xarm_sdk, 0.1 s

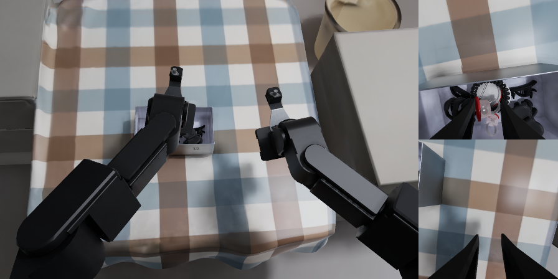R 551 -197 107, 30 5 -95, 17 -98 0, 28. L 637 16 59, 31 -5 -95, -18 -98 -1, 31. Camera 224 24 916, 39 -10 -92, -8 -99 7
right.set_servo_cartesian([550.5, -196.7, 106.7, -179.9, -17.8, 10.0])
right.set_gripper_position(241)
left.set_servo_cartesian([637.3, 16.2, 58.9, -179.5, -18.4, -10.7])
left.set_gripper_position(260)

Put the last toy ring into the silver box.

right.set_servo_cartesian([550.5, -196.6, 106.6, -179.9, -17.8, 10.0])
right.set_gripper_position(246)
left.set_servo_cartesian([636.0, 11.6, 58.2, -179.7, -18.0, -10.7])
left.set_gripper_position(388)
